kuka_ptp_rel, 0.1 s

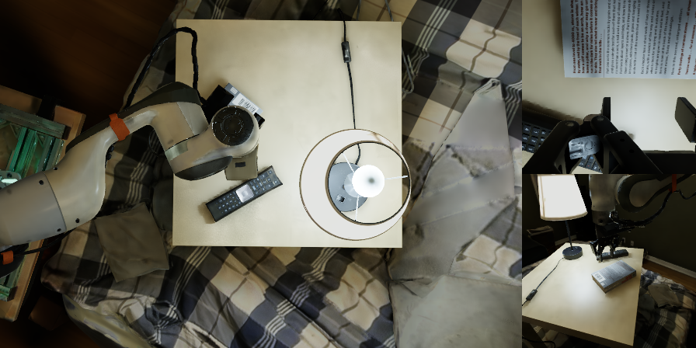R joints 2 27 36 -92 -18 112 62, 568 352 499, 0 2 -100, 35 94 2, 60. Camera 651 227 1895, -1 5 -100, 95 33 0

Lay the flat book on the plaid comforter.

PTP_REL {A1 0.04, A2 0.07, A3 -0.02, A4 0.06, A5 -0.02, A6 0.00, A7 0.01}
GRIP(60.4)
